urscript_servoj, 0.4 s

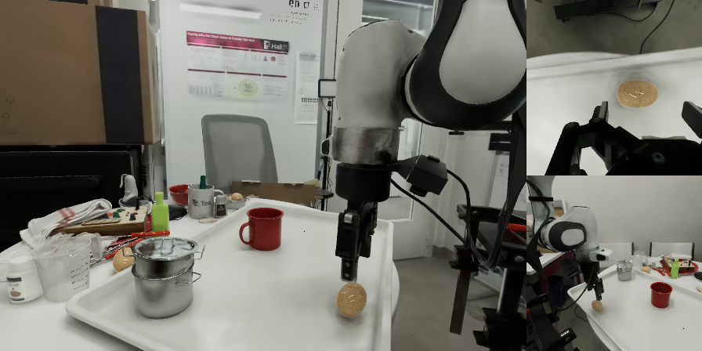R joints 11 28 -3 -153 4 182 14, 375 50 81, -1 -1 -100, 14 99 -1, 88. Camera 346 475 297, 40 -90 -18, -91 -41 2
servoj([0.1939, 0.4972, -0.0453, -2.6767, 0.0612, 3.1682, 0.2410])
rq_move(0)

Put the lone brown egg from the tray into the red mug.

servoj([0.1921, 0.5195, -0.0411, -2.6591, 0.0643, 3.1852, 0.2479])
